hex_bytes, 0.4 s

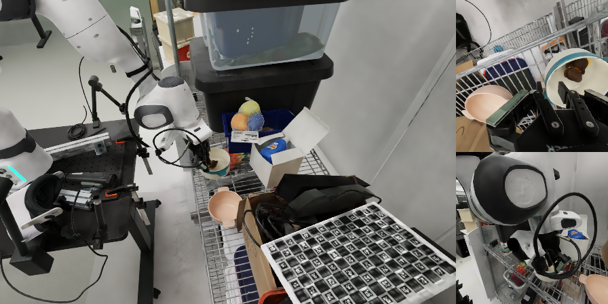R -77 693 607, 23 97 -4, 16 1 99, 33. Camera 776, 0 72 70, 100 0 0

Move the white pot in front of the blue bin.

7F07F88C88008008009E5
